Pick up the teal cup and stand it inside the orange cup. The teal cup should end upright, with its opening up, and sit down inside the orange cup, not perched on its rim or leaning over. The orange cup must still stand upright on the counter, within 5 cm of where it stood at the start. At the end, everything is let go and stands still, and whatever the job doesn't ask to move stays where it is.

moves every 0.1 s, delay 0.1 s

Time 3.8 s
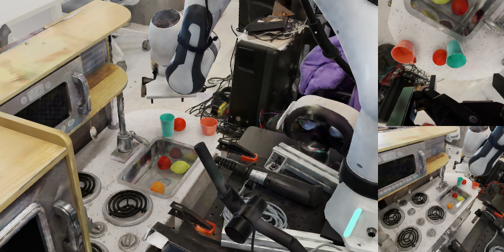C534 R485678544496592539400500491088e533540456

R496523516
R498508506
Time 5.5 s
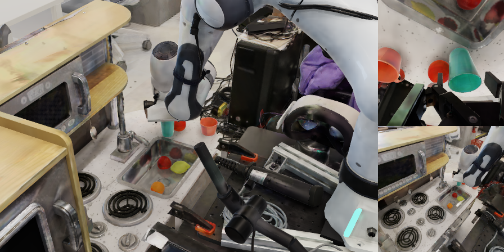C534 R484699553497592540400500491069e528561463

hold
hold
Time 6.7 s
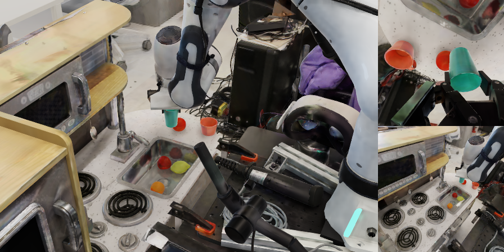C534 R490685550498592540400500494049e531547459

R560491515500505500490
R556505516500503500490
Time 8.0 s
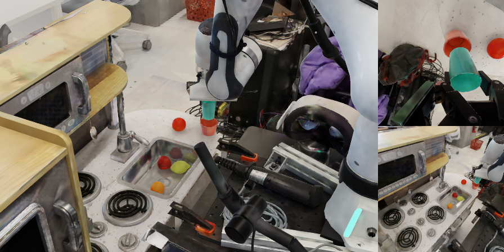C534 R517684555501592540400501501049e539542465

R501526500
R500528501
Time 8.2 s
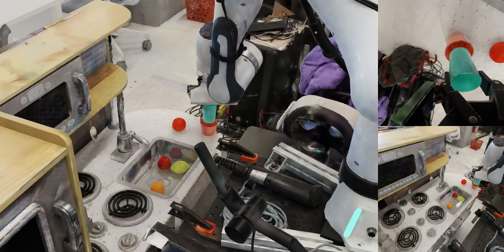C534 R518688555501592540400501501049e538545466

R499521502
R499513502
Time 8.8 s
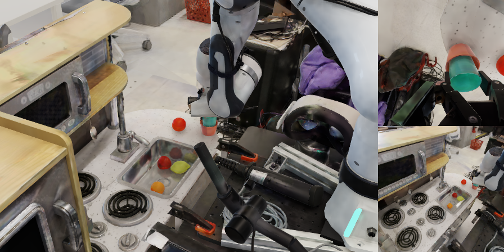C534 R518698555501592540400501501049e535553468

hold
hold
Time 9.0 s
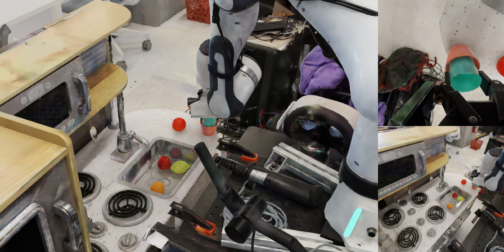C534 R518698555501592540400501501049e535554468

R500500500500500501539
R500500500500500501539
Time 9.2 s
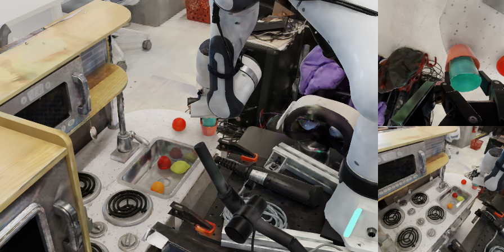C534 R518698555501592540400500501049e535554468

R500500500500500500539
R500500500500500500532
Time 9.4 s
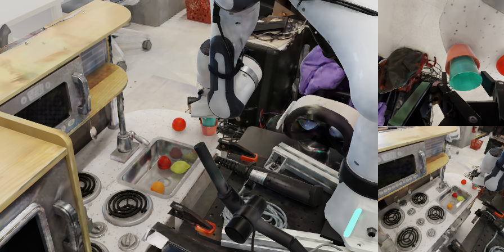C534 R518698555500591540400500501061e536554468

R499494497500500500523
R500489495500500500514
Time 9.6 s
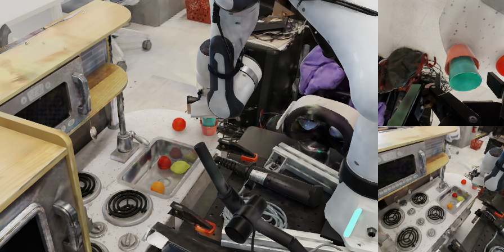C534 R518698555500592540400500501079e535553468

R500477491500500500505
R501469490
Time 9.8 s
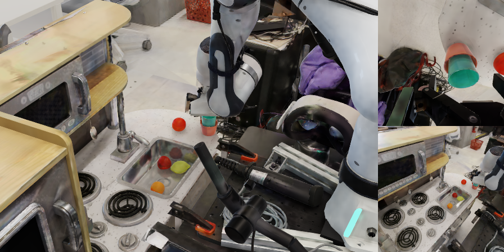C534 R518696555500592540400500501088e536552467

R502462491
R502461492
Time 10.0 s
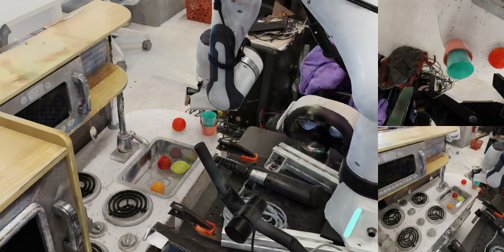C534 R517688552500591541400499501088e537544464

R502471495
R501480497
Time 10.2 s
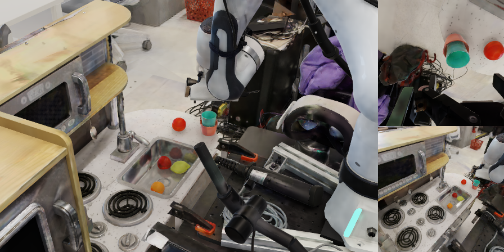C534 R517680551500591540400499501088e539538461

R501493499
R501498499
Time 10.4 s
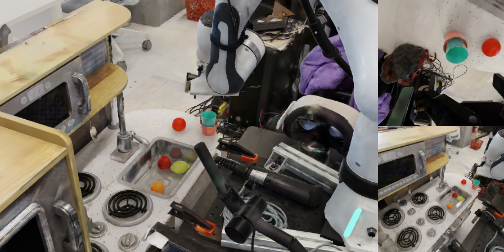C534 R517677551500592540400499501088e540535460

hold
hold
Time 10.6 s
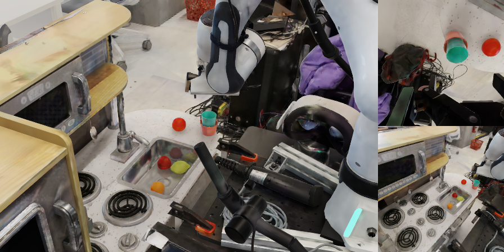C534 R518676551500592540400500501088e540534459

hold
hold
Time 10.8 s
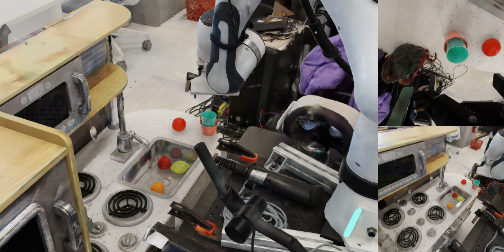C534 R518676551500592540400500501088e540534459

hold
hold
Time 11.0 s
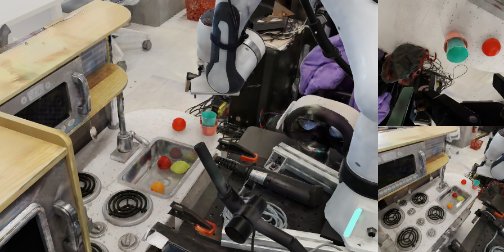C534 R518676551500592540400500501088e540534459

hold
hold
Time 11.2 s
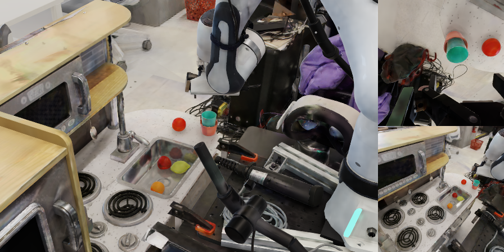C534 R518676551500592540400500501088e540534459

hold
hold
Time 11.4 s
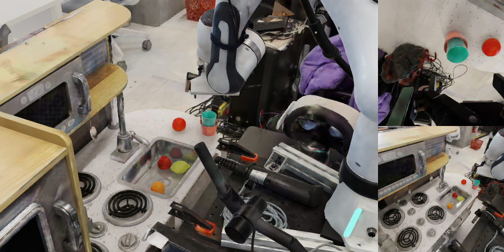C534 R518676551500591540400500501088e540534459

hold
hold
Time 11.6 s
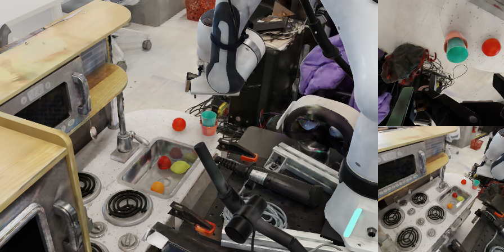C534 R518676551500591540400500501088e540534459

hold
hold
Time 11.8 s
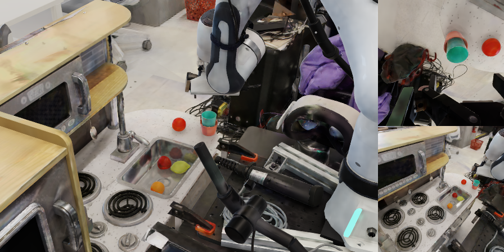C534 R518676551500591540400500501088e540534459

done
